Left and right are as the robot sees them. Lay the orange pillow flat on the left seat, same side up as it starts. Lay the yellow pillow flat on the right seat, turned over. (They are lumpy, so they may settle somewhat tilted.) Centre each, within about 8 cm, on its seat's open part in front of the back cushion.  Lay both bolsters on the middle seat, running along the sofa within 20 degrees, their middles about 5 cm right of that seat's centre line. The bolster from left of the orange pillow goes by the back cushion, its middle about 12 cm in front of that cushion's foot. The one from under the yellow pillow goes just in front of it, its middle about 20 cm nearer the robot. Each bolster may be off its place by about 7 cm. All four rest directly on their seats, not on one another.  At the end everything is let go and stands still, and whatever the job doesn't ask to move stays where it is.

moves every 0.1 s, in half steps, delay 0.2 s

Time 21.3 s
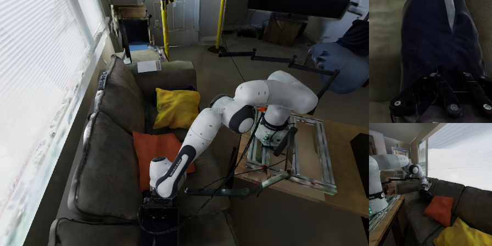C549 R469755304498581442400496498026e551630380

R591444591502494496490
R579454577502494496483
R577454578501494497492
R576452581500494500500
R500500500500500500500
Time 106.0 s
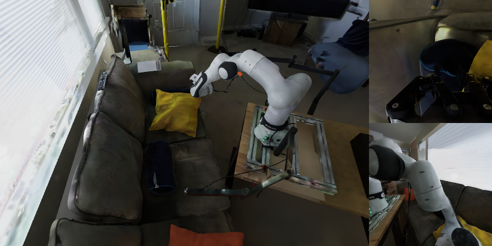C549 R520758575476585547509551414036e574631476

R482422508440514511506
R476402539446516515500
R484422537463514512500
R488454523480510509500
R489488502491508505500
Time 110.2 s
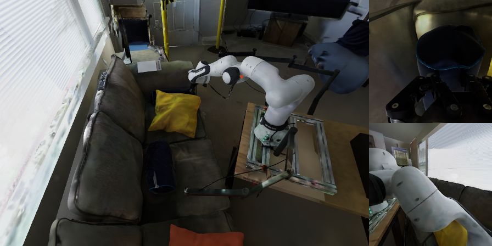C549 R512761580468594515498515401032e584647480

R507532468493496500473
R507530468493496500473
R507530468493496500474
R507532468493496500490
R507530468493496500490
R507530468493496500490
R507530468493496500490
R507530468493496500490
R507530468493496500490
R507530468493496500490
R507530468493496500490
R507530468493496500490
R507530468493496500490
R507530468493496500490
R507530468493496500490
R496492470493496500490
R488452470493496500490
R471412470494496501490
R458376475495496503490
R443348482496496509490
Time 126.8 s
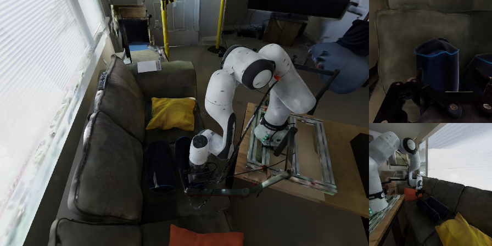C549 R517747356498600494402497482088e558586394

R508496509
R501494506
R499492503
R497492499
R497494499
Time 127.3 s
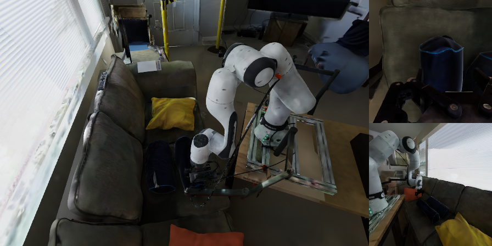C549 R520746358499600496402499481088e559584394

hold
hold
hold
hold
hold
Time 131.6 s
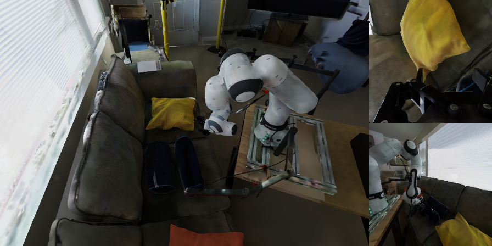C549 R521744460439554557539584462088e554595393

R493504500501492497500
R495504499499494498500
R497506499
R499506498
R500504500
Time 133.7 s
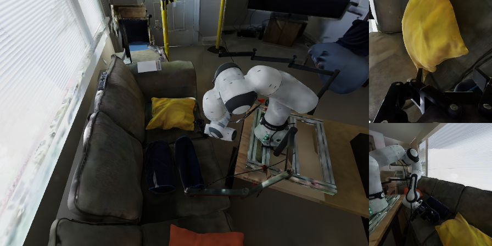C549 R520753461435546560534589469088e550610389

R491586540528508528500
R490566538523508524500
R484550541522506522489
R481532543520508519489
R478518542518508520492
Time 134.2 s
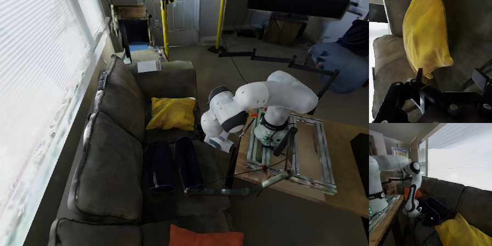C549 R519767465431530566522595480088e548634387

R486510536515508514500
R489504534515508510494e495534544
R493500532516508507494e494526545
R496496530516508507500
R496498525513508506500
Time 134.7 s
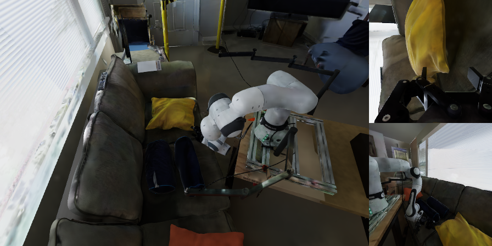C549 R513773470429518568512598486072e549646390

R499500522513506506500
R499500519513506506500
R501498518513506506500e496518541
R504498516512506505460e496512537
R510496513510508501460
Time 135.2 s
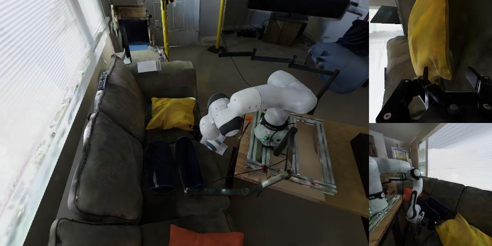C549 R511773474428514568508599489070e549649394

R510496510509506499460
R509496504507504500460
R510496501507504500460
R511498503506504499460
R512498505506504499468
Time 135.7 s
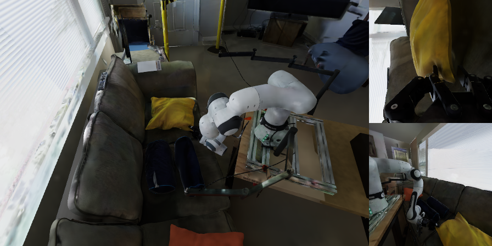C549 R510773475429510569506599491036e549650397

R509496504504504500471
R506496503504502500473
R502494503502502499473
R501494502502500499473
R499494503
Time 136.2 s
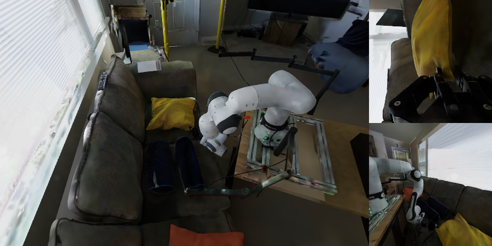C549 R511773475430509571506600493027e548651399

R499494503
R499494503
R500496500
R500496500
R500496500
R500496500
R500496500
R500496500
R500496500
R500496500
R500496500
R500496500
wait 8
R491460508496498484490
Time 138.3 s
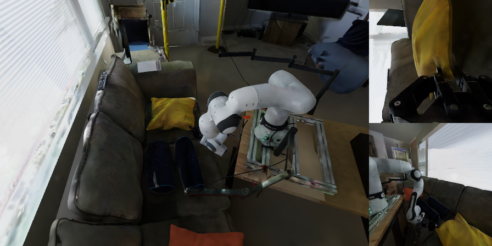C549 R512773476430509571507600494027e548650399

R484420516492496470490
R478384531490492455490
R475362542489492444490
R481354552490490441490
R490354559491488440490
R491362561494486441490
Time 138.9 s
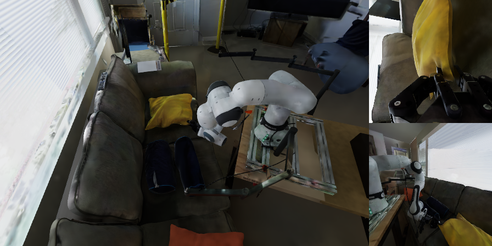C549 R507761480430521568523597494027e546634397

R488370560499484443490
R476380551505482444490
R464390541508480445490
R449398532511478447490
R434404526514476448490
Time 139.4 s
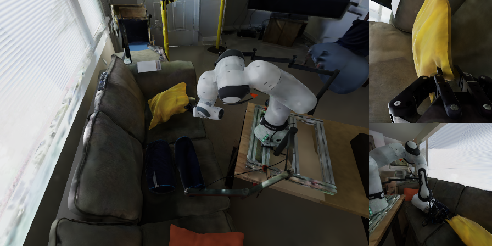C549 R503735494436546562555583496027e549601401

R425408527517474449490
R420406534518474451490
R415410537519472452490
R411416535519470452490e501496530
R410430528522468453490e490514522
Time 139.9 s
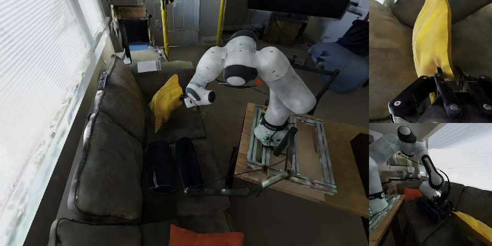C549 R494718497446560559579560511027e556585408

R411438526522466453490
R413448522522466453490
R411458521523466455490
R417470520524466454490
R421480520525464456490
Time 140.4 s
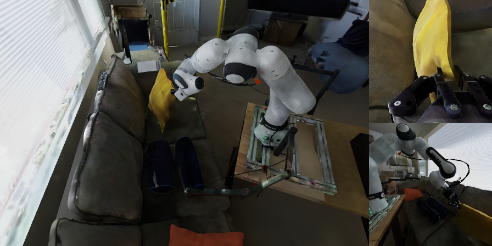C549 R481703499454569556589531534027e557585410

R439490519527460455490
R454496520526458457490
R478506522525456460490
R499510526524454461490
R522520527523454464490
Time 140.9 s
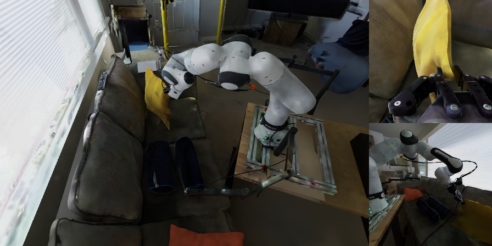C549 R470698498458572556583505556027e553591410

R535524528522452466490
R547524526522452469490
R554522522521450472490
R559518519522450474490
R561516518523450475490
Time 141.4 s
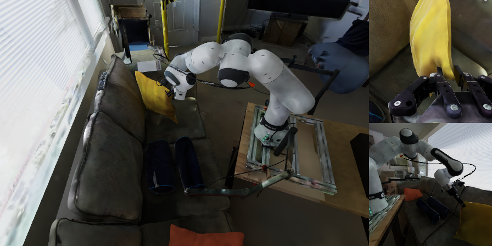C549 R475703501458573555563479575026e554590414

R563516517523450475490
R565518516526452476490
R566520515528452477490
R569524516530454476490e552454574
R571534515533456477490
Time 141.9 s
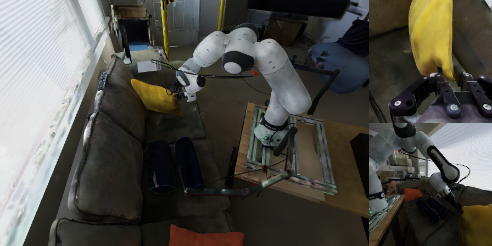C549 R487710504455572553534459585026e559582424

R576542516534458476490
R585560523539460475490e530492568
R591576526541462474490e524506578
R576566528530476480490
R570566526529478483490
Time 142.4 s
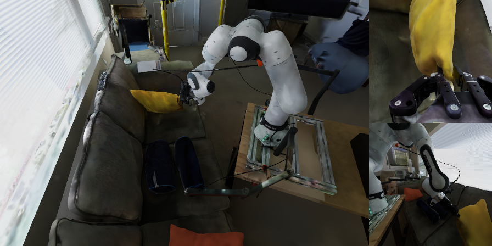C549 R496714504450567554509441581025e565577432

R561566525532476484490
R541554520526480490490
R540562518529478490490
R542568517532476491490
R531558514528478493490
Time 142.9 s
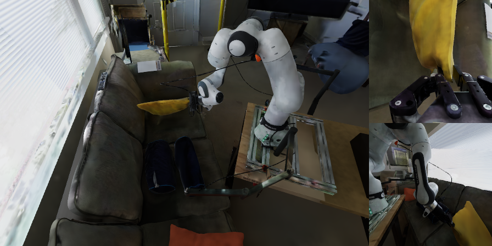C549 R511727507449560561489425565025e567580442

R526570506529476495490
R517576497531474498490e398624399
R512576498528476500490e418624420
R522590501531480501490
R528598505533482502490
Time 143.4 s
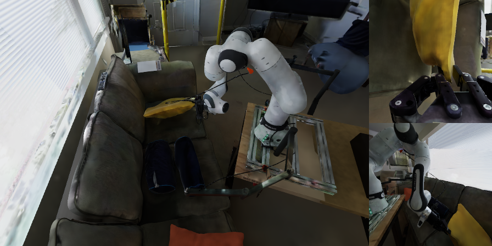C549 R519736508444550566479414546024e556592433

R527596507532484503490e448666449
R523606508533486504490e458684446
R514612504532484507490
R507616500531484510490
R501600502521486509490e496664472
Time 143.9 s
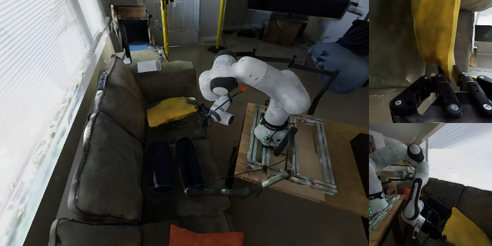C549 R525749507437534570477406525024e546614424

R499596503515490510490e507646484
R492588502512492509490
R488580500509492511490
R483576498508492509490
R481572499505492509490
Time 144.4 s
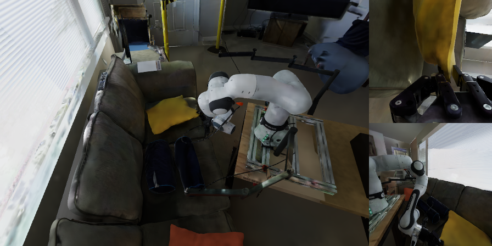C549 R528760506432522570480403511023e545637419

R478566499505494509490
R477564500502494508490e520562535
R474562499501494506490e520556539
R473560502501494506490
R474560503503494505490
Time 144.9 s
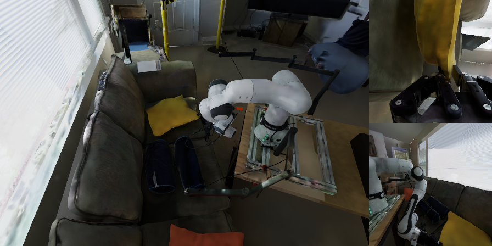C549 R529766506429515569484401505023e547647419

R473556502502494503490
R473550502
R473546502e514530533
R473544502e512526532
R473542502
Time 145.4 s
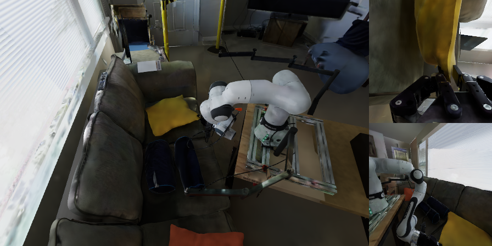C549 R529769506428511568488401503023e548652421

R473542502
R474540503
R474540503
R474540503
R474540503499496498540
R474540503499496498540
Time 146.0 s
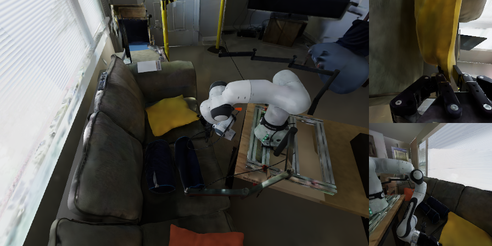C549 R529769505428511568488401503023e548652422

R474540503499496498540
R477540504497496499540
R492534507496500500540
R500524504496502500539
R500512500498502501531
